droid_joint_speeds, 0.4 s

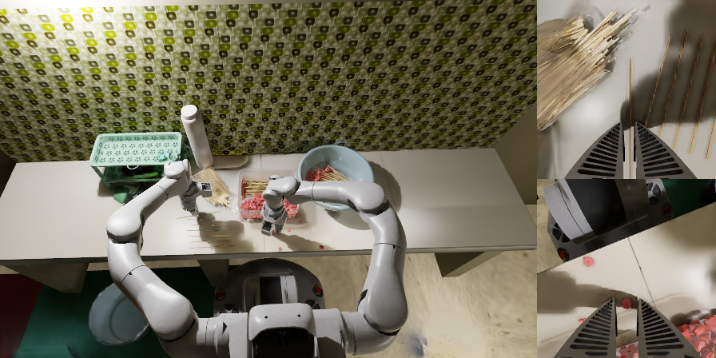R joints 22 -21 -118 -90 2 0 62, 468 -16 20, 0 0 -100, 37 93 0, 30. L joints -15 48 107 -78 -17 35 -63, 560 320 22, 0 0 -100, -99 -15 0, 14. Camera -84 34 1293, 54 -3 -84, -4 -100 1

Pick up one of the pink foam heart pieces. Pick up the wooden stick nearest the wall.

[0.03, 0.04, -0.08, 0.03, 0.05, 0.01, -0.06, 0.74, -0.07, -0.04, 0.15, 0.03, -0.13, -0.04, 0.09, 0.87]
